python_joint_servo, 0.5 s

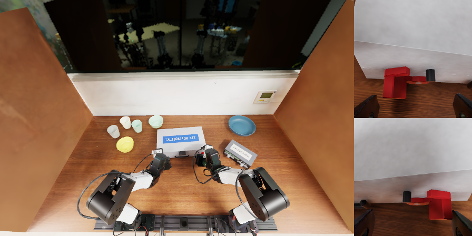R joints 22 89 27 22 1 23, 346 -111 51, 71 28 -64, 10 -95 -30, 65. L joints -27 86 24 20 -13 -33, 324 125 42, 73 -13 -67, 9 -95 29, 65. Camera -75 20 878, 68 2 -74, 1 -100 -2
right.servo_j([0.376, 1.554, 0.474, 0.390, 0.011, 0.399])
right.gripper.move(0.065)
left.servo_j([-0.476, 1.509, 0.421, 0.356, -0.224, -0.574])
left.gripper.move(0.065)

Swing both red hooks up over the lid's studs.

right.servo_j([0.457, 1.530, 0.545, 0.298, 0.094, 0.465])
left.servo_j([-0.548, 1.488, 0.512, 0.271, -0.283, -0.625])
